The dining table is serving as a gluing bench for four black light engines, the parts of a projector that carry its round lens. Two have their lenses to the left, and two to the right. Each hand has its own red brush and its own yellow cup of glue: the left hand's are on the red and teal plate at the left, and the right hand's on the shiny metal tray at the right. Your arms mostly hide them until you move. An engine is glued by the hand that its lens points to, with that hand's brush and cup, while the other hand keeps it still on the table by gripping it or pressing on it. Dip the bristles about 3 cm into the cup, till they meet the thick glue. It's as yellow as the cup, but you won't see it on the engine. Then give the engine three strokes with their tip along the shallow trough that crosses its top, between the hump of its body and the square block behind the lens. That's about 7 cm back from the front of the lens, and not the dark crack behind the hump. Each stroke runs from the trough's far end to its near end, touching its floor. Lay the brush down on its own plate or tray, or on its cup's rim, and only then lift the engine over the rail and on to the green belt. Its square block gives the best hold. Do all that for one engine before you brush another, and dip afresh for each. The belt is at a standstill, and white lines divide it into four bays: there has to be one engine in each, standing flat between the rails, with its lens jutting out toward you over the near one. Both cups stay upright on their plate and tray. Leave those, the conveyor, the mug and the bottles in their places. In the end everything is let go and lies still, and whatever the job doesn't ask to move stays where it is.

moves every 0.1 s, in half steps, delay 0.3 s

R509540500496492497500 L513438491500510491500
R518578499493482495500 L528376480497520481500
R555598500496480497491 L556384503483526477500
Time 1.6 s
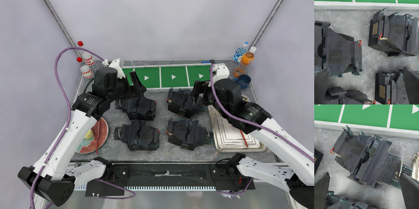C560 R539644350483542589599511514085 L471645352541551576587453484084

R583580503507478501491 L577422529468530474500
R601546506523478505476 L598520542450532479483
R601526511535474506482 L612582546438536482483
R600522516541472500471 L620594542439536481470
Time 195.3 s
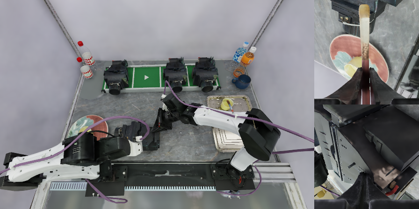C560 R484689323433575503575567498000 L448666301512588545507545411007

R544370485501494515522 L447484595545460487494
R577368479499494519513 L427494587548450476494
R617382480501494522529 L422502583549444469494
R641400478504492528518 L425504584548442467494
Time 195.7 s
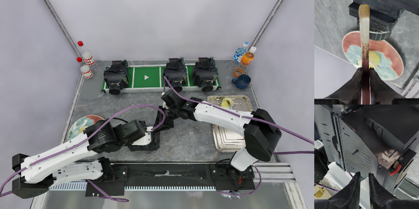C560 R488683321439579500579561496011 L448668311501588547512546412007

R649430474508492527529 L427502587548440467494
R647450473510492527518 L427498587548438467494
R611452483516492525530 L428494589546436468494
R582448492518492524518 L425492588546434468494
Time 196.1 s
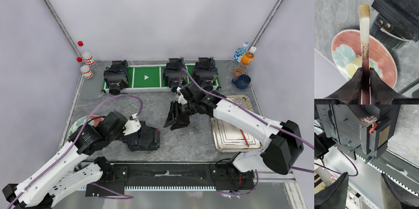C560 R510674321437578501578562493044 L439674318506582558546549426007

R538450491520488524523 L423494585543432470494
R511454492516488521512 L419498578541428471494
R493456490514490522508 L421504568537426468494
R487456493514492522500 L419510560535424468494
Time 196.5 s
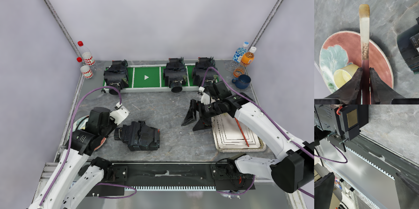C560 R528672321436577504576564492076 L431679327505573568574543448007

R486456499514496522500 L418510551536422465494
R487456500513496520500 L417506545536420465494
R486460503512498518500 L416502543536420467494
R488470507509498516500 L414500542536418467494
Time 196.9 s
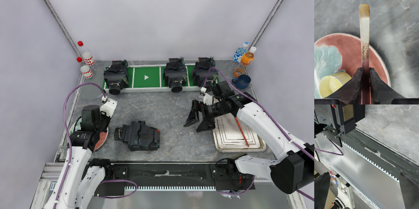C560 R529672319435576502576565496083 L425684334500567574593528474007

R489482508506500511500 L415506537531422469494
R493490508503500505500 L415512532529426473494
R497496506 L426516527524438485494
R499498503 L433520523521446493494
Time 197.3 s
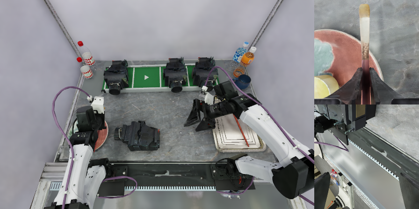C560 R528668319429571504571571500083 L419689338493562578600507503007

L441518516515458503494
L443516513514462508494
L442502511514466513494
L443496508512468514494
